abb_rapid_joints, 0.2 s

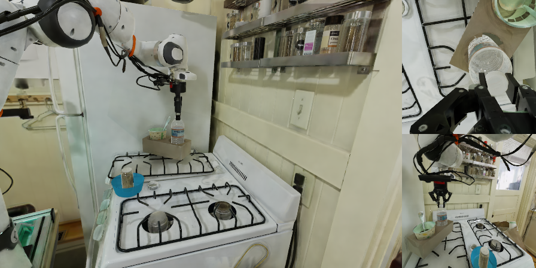R joints 20 25 12 -83 -6 108 55, 600 339 269, 0 -1 -100, 39 92 -1, 28. Camera 254 -528 482, 46 84 -30, 88 -46 5
MoveAbsJ [20.2,25.0,11.9,-82.9,-5.8,107.7,55.1], vmax, fine, tool0;
g_MoveTo 28.0;

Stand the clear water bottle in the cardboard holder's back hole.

MoveAbsJ [20.2,25.2,11.9,-82.7,-5.5,107.7,55.0], vmax, fine, tool0;
g_MoveTo 0.0;
